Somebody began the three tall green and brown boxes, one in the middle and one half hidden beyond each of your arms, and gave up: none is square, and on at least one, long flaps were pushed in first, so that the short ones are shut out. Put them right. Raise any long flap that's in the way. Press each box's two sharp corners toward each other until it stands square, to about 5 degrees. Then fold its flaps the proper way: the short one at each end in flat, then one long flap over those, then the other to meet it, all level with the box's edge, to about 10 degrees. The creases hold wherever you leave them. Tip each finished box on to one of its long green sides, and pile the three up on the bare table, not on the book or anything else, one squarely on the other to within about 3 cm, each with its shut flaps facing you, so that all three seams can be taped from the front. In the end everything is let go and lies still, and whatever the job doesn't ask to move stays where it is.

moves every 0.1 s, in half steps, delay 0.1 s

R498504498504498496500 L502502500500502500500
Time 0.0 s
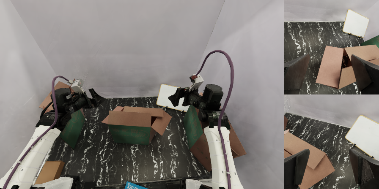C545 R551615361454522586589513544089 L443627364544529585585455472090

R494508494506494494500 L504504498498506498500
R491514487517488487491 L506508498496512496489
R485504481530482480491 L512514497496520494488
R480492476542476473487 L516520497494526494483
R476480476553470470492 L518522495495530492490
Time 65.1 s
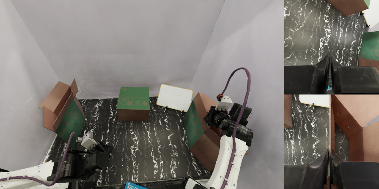C545 R594639340501556583599510492003 L464663309518554582573437526000

R496502504502498496496
R496500502
hold
hold
hold
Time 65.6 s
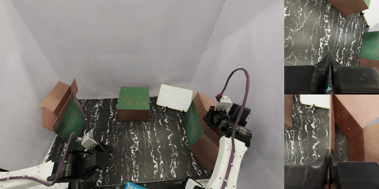C545 R593639340501555584599509493002 L464663309518554582573437526000

R502498500
R502494500
R502480500
R502466500
R496450500500498498498
R490442501500494498498
R470444500500484498498
R456448499498474496498
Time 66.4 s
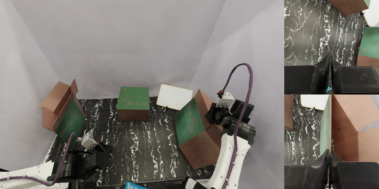C545 R593632341501554584600507494002 L464663309518554582573437526000

R436454495498462496498
R420456496498454494498
R406464495498446494498
R396470494498440494498
R392482492500438496498
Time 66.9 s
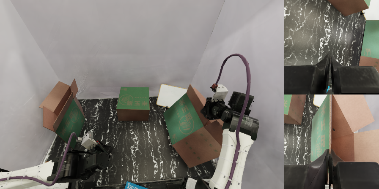C545 R581624342485554583598501517002 L464663309518554582573437526000

R390490489500438496498
R419496488500454498498
R419494490502454498498
R416490491504454498498
R426488494504458498498
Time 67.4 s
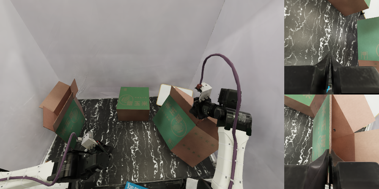C545 R566624341465556575590497544002 L464663309518554582573437526000

R416488491506456498498
R414488491506454498498
R422490492506460500498
R416490491506456500498
R416488493506454500498
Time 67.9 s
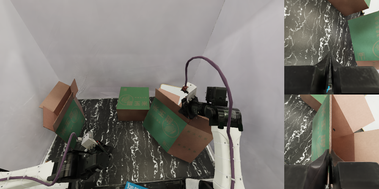C545 R551624341450556566577494564002 L464663309518554582573437526000

R424488494506460500498
R416486493506456500498
R413488489508454501498
R425484490508460501498
R419486490508456501498
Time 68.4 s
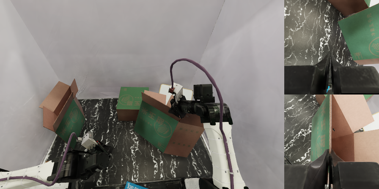C545 R536625340436556553558490581002 L464663309518554582573437526000

R416484491510454501498
R426486492508460503498
R419488488508454503498
R419488488508454503498
R431484489510458503498
